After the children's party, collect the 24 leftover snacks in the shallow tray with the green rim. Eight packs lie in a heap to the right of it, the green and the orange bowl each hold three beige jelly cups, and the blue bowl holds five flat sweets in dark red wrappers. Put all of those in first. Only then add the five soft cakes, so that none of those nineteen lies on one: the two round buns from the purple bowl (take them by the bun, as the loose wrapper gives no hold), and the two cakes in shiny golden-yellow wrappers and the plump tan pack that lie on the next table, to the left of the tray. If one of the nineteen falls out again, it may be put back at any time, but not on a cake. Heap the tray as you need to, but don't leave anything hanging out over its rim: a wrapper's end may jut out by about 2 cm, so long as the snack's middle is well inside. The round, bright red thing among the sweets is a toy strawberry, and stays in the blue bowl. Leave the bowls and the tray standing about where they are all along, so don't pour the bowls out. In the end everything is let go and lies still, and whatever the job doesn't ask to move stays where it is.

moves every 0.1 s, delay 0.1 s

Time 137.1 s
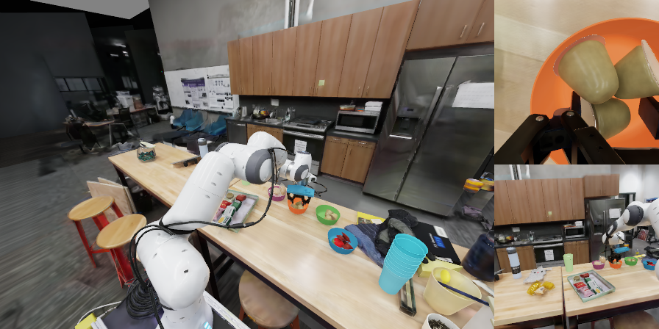C526 R565676453499600498408500540055e491561376

R503500501
R502501500501499500460
R501501499501500500460
R500501499501500500460
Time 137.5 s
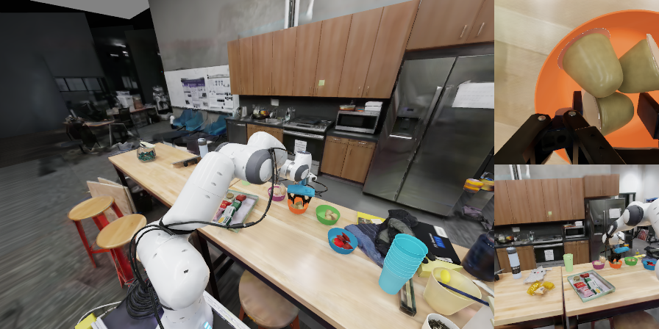C526 R567676454500600500408500539048e491561376

R498501500501500500460
R497501500500500501460
R497501499500500501461
R497501499500500501461
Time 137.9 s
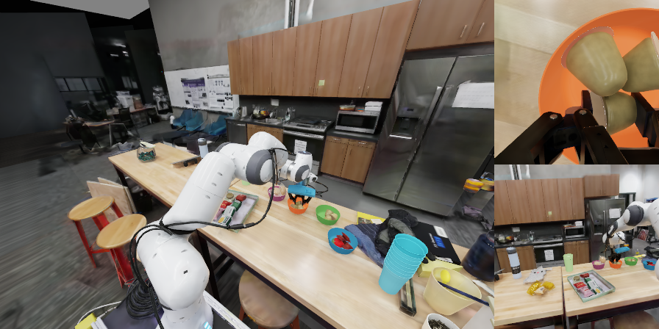C526 R567676454500600501408500539039e492561375

R497501499
R497501499
R497501499
R497501498
R496494497
R495488496
R493468493
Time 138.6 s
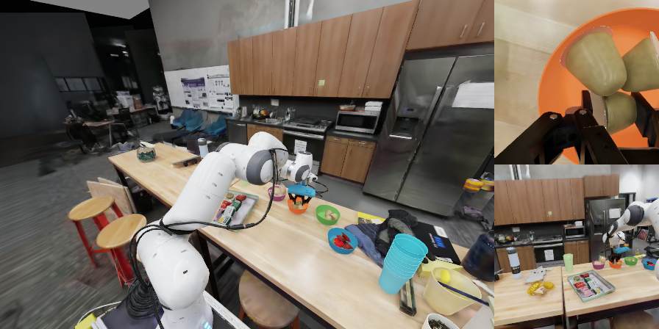C526 R567676454500600501408499539039e491560375

R493449491
R495431490
R496421490
R497439491
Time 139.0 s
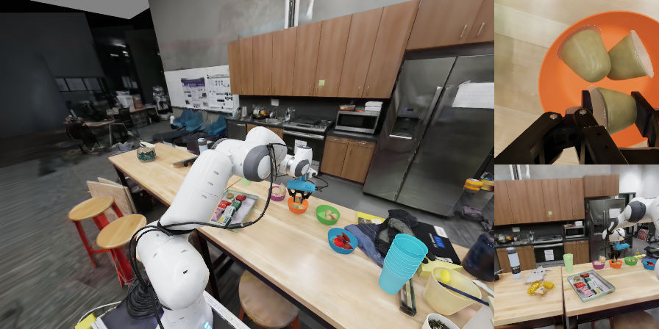C526 R565663454500600501408499539039e489555373

R498462491
R498483492
R499494492
R500496493
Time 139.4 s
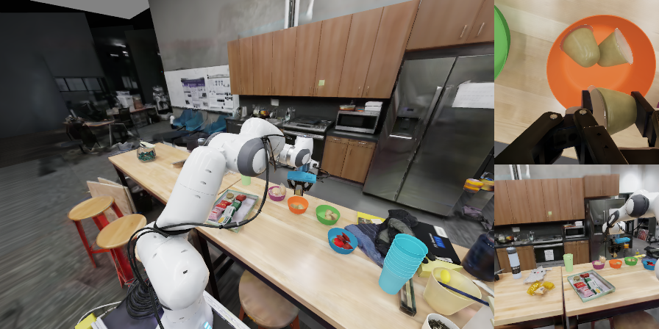C526 R565655453500600501408499539039e487550370

R501493495
R502492497
R501493499
R501495500
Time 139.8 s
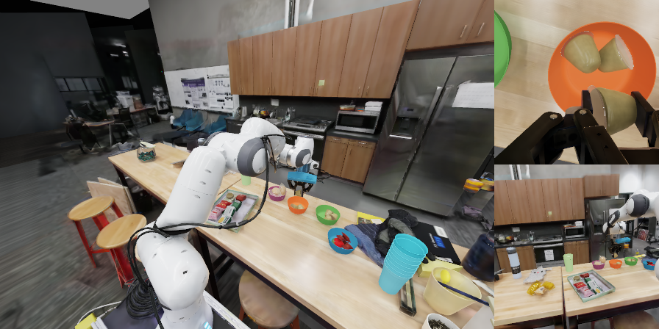C526 R565654452499600501408499539039e487550370

R501498500
hold
hold
hold
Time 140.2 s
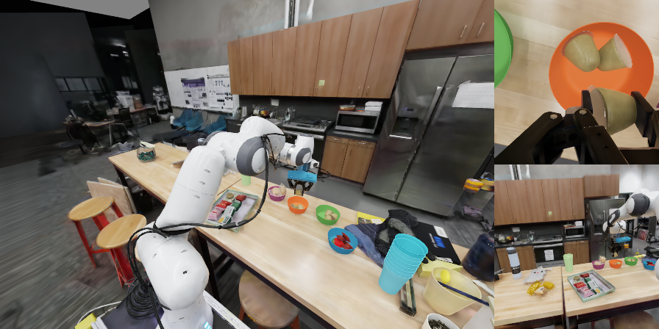C526 R565653452499600500408499539039e486549369

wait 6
R486501496
R472501491
R462500487
R455496483
R452494481501502498490
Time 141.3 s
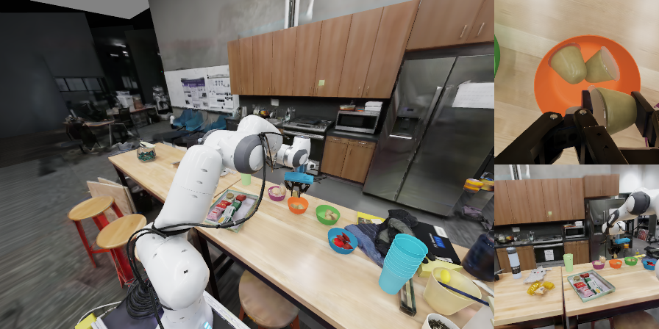C526 R558655450498600499407498538039e483547368

R452493479501503498490
R451493478502503498490
R451494478502503497490
R453494478502503497490
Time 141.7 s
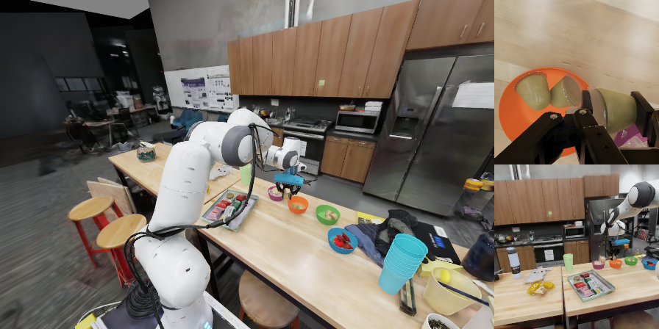C526 R543655445498600498407498538039e475538363

R452494478502503497490
R451494479502503497490
R453494480502502497490
R452493480502502497490
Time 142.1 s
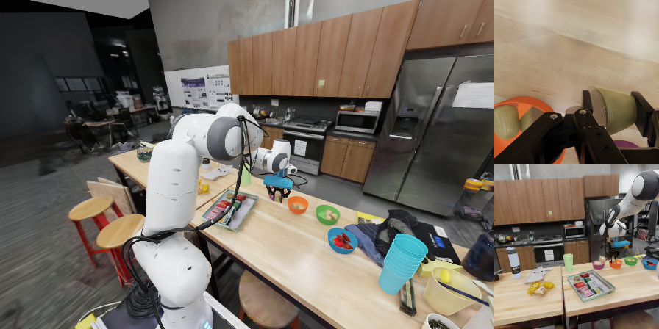C526 R530655440498600498408498539039e468532358

R453493480502502497490
R455493481502502497490
R454493481502502497490
R454493482503502497490
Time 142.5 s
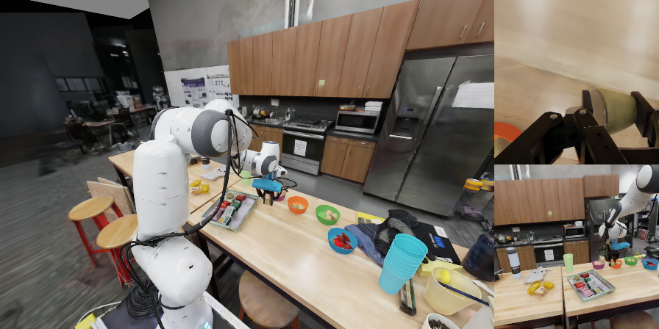C526 R517655436497600498408498539039e462528353

R456493482503503497490
R455493482503503497490
R454493482503503497490
R455493483503503497490
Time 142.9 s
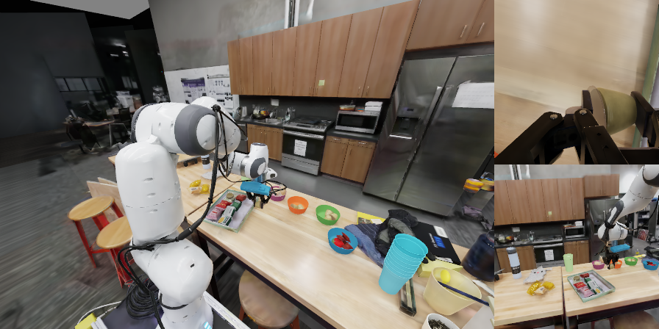C526 R504655431497600498408499539039e456524346

R455493484503503497490
R454493484503503497490
R456493484503503498490
R456496484504503498490
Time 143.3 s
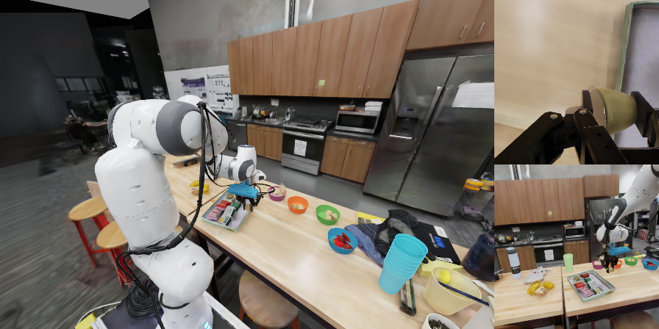C526 R489655425498600497408500540039e449522339

R455499484504503498490
R457501485504503498490
R463512488504503498490
R469523491504503498490
